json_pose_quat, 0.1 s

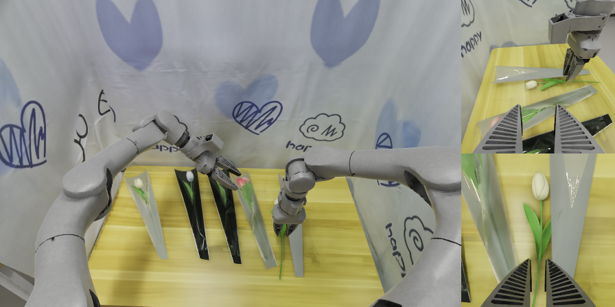R 459 -170 48, 3 1 -100, 2 -100 -1, 24. L 598 2 166, -9 -72 -69, -99 13 0, 59. Camera -51 -7 937, 71 3 -70, 4 -100 -1
{"right": {"position": [0.459, -0.170, 0.048], "rotation": [0.004, -1.000, -0.010, -0.017], "gripper": 0.024}, "left": {"position": [0.598, 0.002, 0.166], "rotation": [0.294, 0.605, -0.693, 0.259], "gripper": 0.059}}

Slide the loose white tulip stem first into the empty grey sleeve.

{"right": {"position": [0.458, -0.171, 0.046], "rotation": [0.005, -1.000, -0.009, -0.016], "gripper": 0.025}, "left": {"position": [0.595, 0.004, 0.162], "rotation": [0.294, 0.607, -0.693, 0.255]}}
